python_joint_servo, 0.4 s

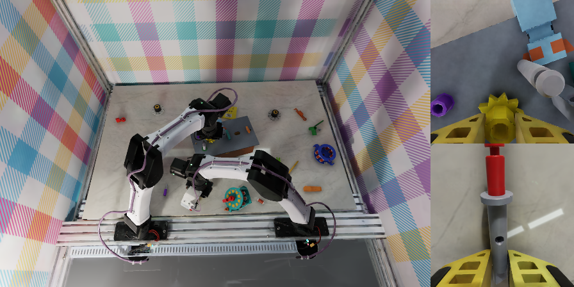R joints 68 125 93 -57 -2 -84, 147 82 12, -4 3 -100, 47 88 1, 12. L joints -41 115 104 -66 -9 -35, 347 34 131, 26 -3 -97, -9 -100 1, 22. Camera -162 21 959, 49 -1 -87, -2 -100 -1
right.servo_j([1.195, 2.183, 1.619, -0.991, -0.043, -1.460])
right.gripper.move(0.012)
left.servo_j([-0.721, 2.014, 1.822, -1.153, -0.151, -0.613])
left.gripper.move(0.022)

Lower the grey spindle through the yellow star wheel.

right.servo_j([1.163, 2.001, 1.676, -1.129, -0.118, -1.470])
right.gripper.move(0.000)
left.gripper.move(0.000)
